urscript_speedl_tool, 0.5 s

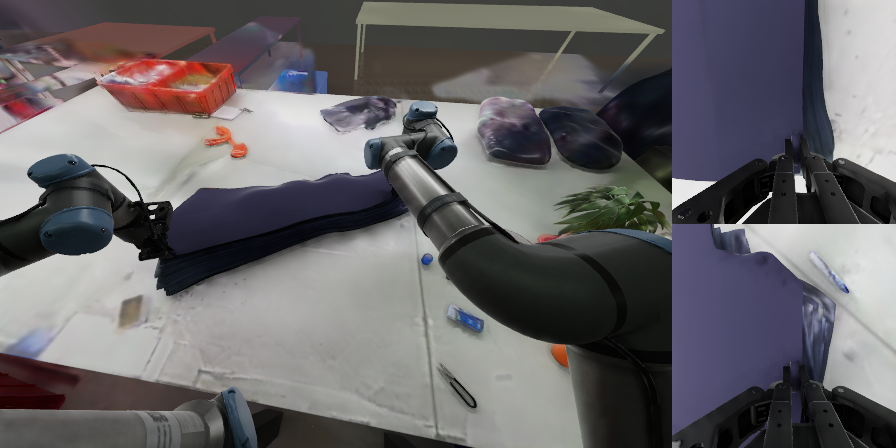R 229 577 587, -1 100 2, 51 2 -86, 10. L -499 551 305, 0 100 0, 31 0 -95, 9. Camera 680, 0 80 60, 100 0 0

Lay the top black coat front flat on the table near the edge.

speedl(in_tool([-0.008, 0.071, -0.219, -0.01, 0.00, 0.07]), a=5) # right
rq_move(255) # right
speedl(in_tool([0.015, 0.024, -0.209, -0.01, 0.00, 0.07]), a=5) # left
rq_move(255) # left
